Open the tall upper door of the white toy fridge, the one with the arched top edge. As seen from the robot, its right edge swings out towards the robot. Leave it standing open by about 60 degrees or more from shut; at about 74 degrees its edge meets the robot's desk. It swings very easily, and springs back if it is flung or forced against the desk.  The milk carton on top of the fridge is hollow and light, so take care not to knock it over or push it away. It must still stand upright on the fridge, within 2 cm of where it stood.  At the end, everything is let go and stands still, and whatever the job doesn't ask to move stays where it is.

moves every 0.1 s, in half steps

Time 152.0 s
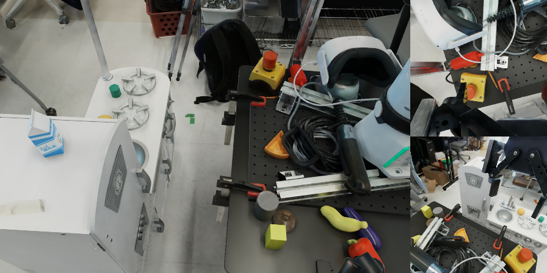C555 R545594390531595501462513408089e627489341

R487500490499492502460
R473502482497484500460
R449504464495470504460
R430504449492460504470
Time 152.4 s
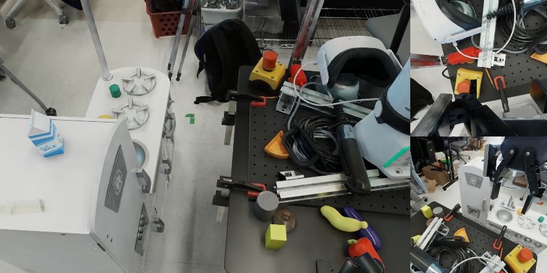C555 R541595388530595503470512405062e626489342

R438502456493466502480
R434502452493464502489
R426502451490460503500
R437502457490468503500
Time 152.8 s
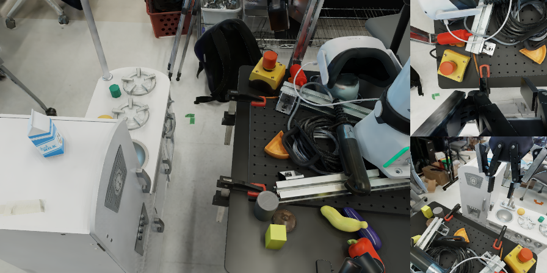C555 R532596381527596507488510401046e622488345

R432504453490464503500
R428504450490460503500
R438504456490468503500
R432504451490464503500
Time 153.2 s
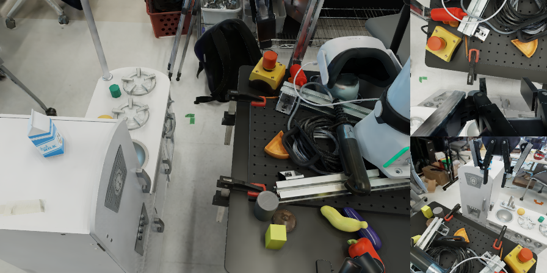C555 R524596375524597508505507400046e617486348

R426504449489460502500
R438504456490468503500
R432506451489464502500
R427508447489460502500
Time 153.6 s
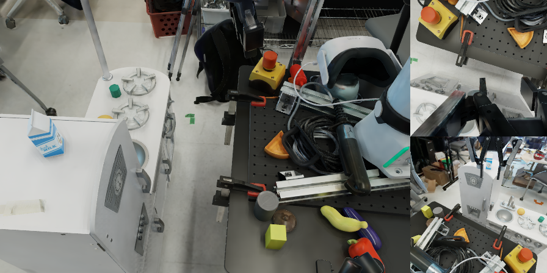C555 R516597370521597509521505402046e612485349

R438506456492468501500
R432506451492464501500
R427508447490460503500
R438506456490468503500
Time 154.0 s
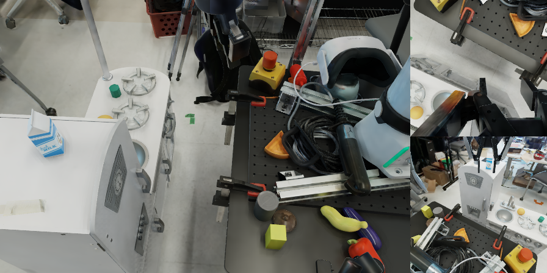C555 R506598363517598510541503409046e605484350

R433508449489464502500
R427510447489460502500
R437508454492466501500
R432510451492464501500
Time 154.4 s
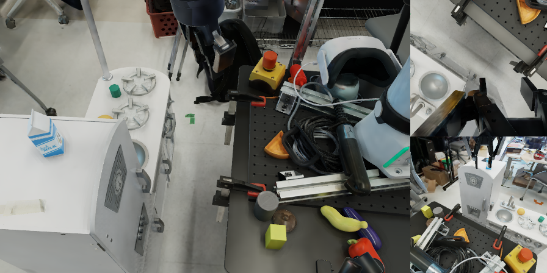C555 R498599358514598510555501416046e599484351

R426512446492460501500
R440510454492468501500
R433512449490464500500
R427514447489460502500
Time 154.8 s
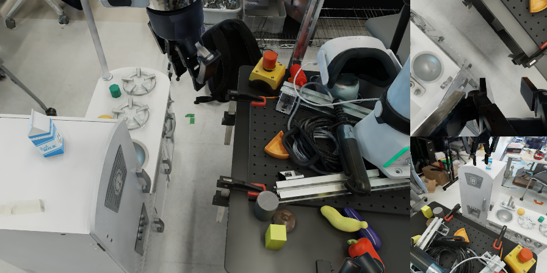C555 R489600351511599510570500429046e591484350

R437512454489468502500
R433514449490464503500
R427516444490460503500
R438514453492466501500
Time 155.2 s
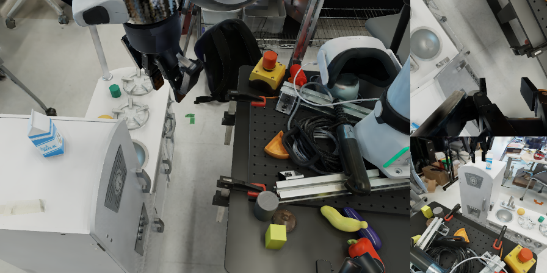C555 R480602345507599509582499443046e583485350

R433516449490464500500
R426518446489460502500
R437516454492468501500
R433520449490464503500
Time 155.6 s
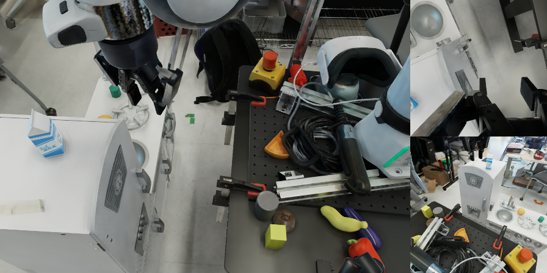C555 R471604338504600507591499459046e576487349

R430522447490462503500
R440520454492466501500
R441520455492470501500
R446520459492472501500
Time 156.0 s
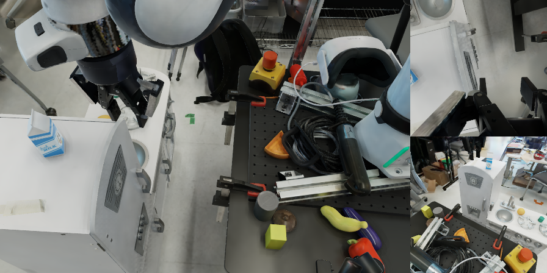C555 R463606333502600505597499474046e569489348

R449518461492474501500
R457516464492476501500
R463514469493480500500
R469512474493484500500
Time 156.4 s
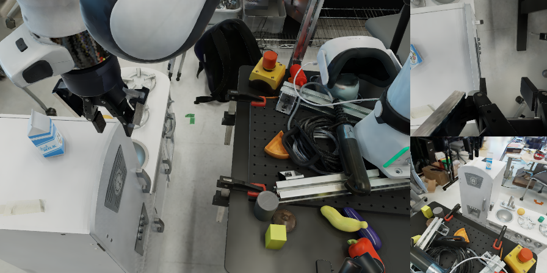C555 R458608329501600503599500485046e564491347

R473510477493488500500
R476510479494488501500
R479510479494488501500
R479510479494488501500
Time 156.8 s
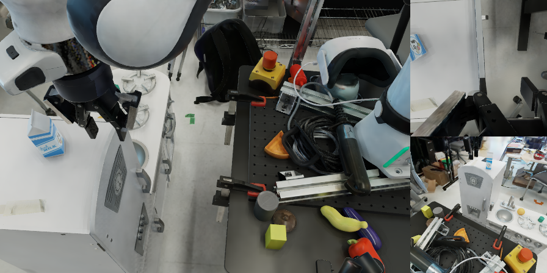C555 R455609327500600502600500491046e561492347

R482510481494492501500
R485508486496494499500
R488506489496496499500
R493504490
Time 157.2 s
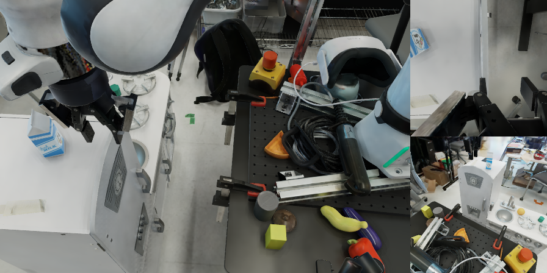C555 R454610326500600502600500494046e560493346

R494502491
R496502492
R496502492
R496502492
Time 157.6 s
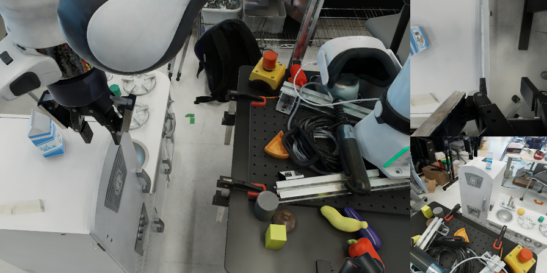C555 R453610326500600501600500494046e560493346

R498502493
R500502497
hold
hold
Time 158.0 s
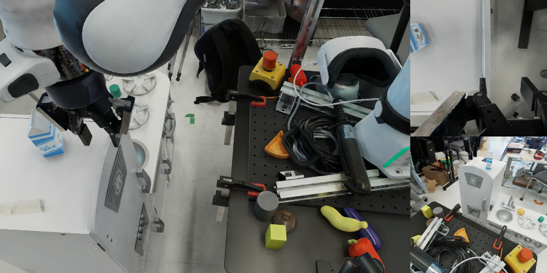C555 R453610325500600500600500495046e559494346

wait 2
R492518507
R483536512
R476562515
R471584518
R473588515
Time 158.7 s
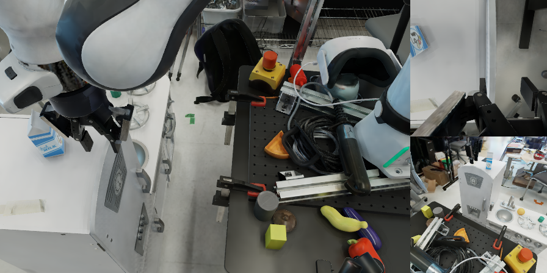C555 R451618326501600499600499494046e555496346

R479582514
R484562511
R488544509
R490524510503498502494
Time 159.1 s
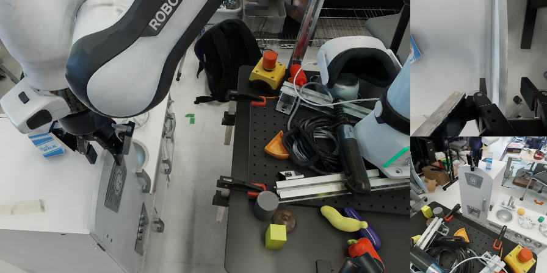C555 R450628326502600499600498494046e549500346

R492514511503498502494
R493506510503498502487
R494504511503498502492
R494502511503498502462
